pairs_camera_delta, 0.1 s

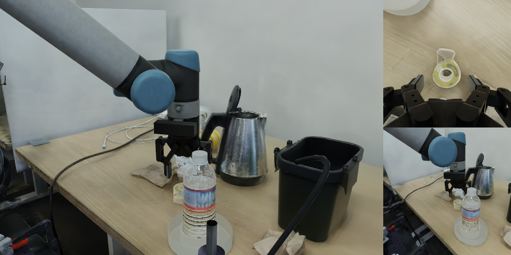R -19 118 817, 0 95 31, -97 -7 24, 70. Camera 416, 0 -95 -30

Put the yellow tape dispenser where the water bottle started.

position x=-1 y=+11 z=+5 rotation rx=+0.0 ry=-13.7 rz=-4.0 grip=-1
